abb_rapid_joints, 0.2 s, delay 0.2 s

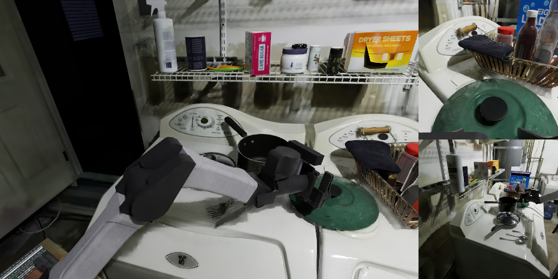R joints -34 139 101 24 0 -2, 557 -382 74, 80 -55 -24, -56 -83 4, 74. Camera -14 -373 542, 74 44 -50, 49 -87 -5
MoveAbsJ [-34.2,139.1,101.2,24.0,0.5,-2.3], vmax, fine, tool0;
g_MoveTo 73.9;

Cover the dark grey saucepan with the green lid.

MoveAbsJ [-34.2,139.1,101.7,24.0,0.6,-2.3], vmax, fine, tool0;
